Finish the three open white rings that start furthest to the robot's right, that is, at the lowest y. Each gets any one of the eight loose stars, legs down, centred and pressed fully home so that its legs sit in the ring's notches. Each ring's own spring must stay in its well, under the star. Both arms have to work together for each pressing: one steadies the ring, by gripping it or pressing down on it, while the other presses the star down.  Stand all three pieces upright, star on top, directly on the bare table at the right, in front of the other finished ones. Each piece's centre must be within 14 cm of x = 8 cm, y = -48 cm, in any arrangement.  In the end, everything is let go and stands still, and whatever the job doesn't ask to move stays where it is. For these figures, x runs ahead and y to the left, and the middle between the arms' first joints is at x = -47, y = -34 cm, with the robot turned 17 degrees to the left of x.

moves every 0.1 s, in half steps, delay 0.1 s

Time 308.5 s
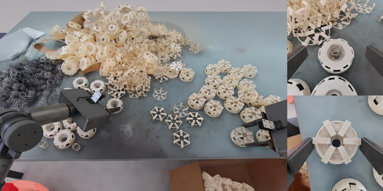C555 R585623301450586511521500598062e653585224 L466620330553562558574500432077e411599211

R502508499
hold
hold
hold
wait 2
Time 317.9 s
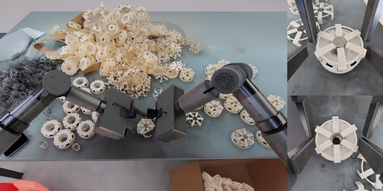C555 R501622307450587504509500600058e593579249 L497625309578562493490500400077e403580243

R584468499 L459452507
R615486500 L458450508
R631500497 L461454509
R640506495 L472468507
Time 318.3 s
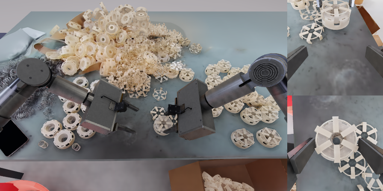C555 R519616307450586505508500600058e605581249 L489616309578562492490500400077e397578243

R641506497 L483482504
R638508497e584516464 L493492501
R636510496e580512462
R611522495
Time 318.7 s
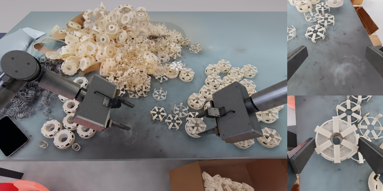C555 R547617306450586505508499600058e624585243 L486612310578562493490500400077e395577244

R588534498
R552534497
R523532497
R507522497
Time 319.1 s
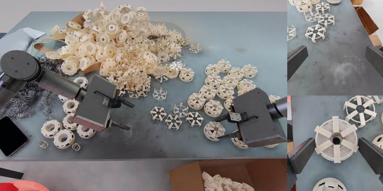C555 R562622305450586505509499600058e634586237 L486612310578562493490500400077e395577244

R503512497
R500504500
hold
hold
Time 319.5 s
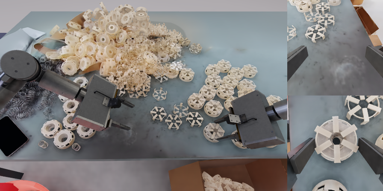C555 R562624305450586505509500600058e634587235 L486612310578562493490501400077e395577244

hold
R500500500500500500516
R500500500500500500516
R500500500500500500506
R500498500
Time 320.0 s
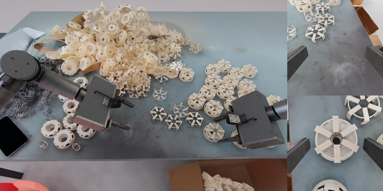C555 R562624305450586505509500600073e634587236 L486612310578562493490501400077e395577244

R504480499
R507462499
R512438503
R517420502
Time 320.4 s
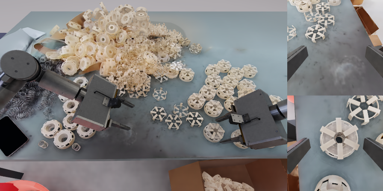C555 R563620304450586504509501600073e635586237 L486612310578562493490501400077e395577244

R515428503
R511448504
R505472503
R501490504
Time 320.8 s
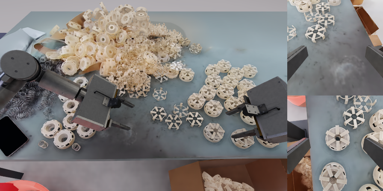C555 R566608304450586504509500600073e636582241 L486612310578562493490501400077e395577244

hold
hold
hold
hold
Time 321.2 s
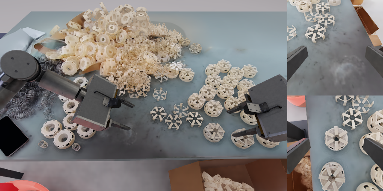C555 R566607304450586504509500600073e636582241 L486612310578562493490501400077e395577244

hold
hold
hold
hold
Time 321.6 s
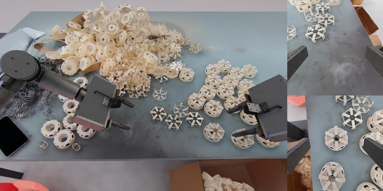C555 R566607304450586504509500600073e636582242 L486612310578562493490501400077e395577244

hold
hold
hold
hold
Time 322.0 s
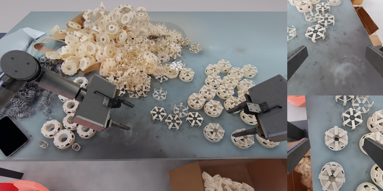C555 R566607304450586504509500600073e636582242 L486612310578562493490501400077e395577244

done
